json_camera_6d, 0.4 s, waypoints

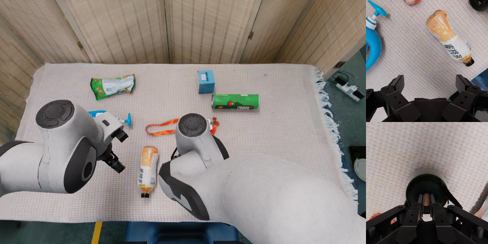R 27 140 807, 1 41 91, -93 34 -14, 10. L -234 118 695, 1 41 91, 73 62 -29, 85. Camera 880, -1 -41 -91
{"right": {"position": [0.027, 0.140, 0.807], "rotation": [0.364, 0.847, -0.386, -0.931, 0.337, -0.138], "gripper": 0.010}, "left": {"position": [-0.234, 0.118, 0.695], "rotation": [0.682, -0.671, 0.293, 0.732, 0.616, -0.291], "gripper": 0.085}}

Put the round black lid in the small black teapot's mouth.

{"right": {"position": [0.026, 0.140, 0.808], "rotation": [0.366, 0.846, -0.387, -0.931, 0.337, -0.142], "gripper": 0.030}, "left": {"position": [-0.234, 0.118, 0.695], "rotation": [0.682, -0.670, 0.293, 0.731, 0.617, -0.290], "gripper": 0.085}}
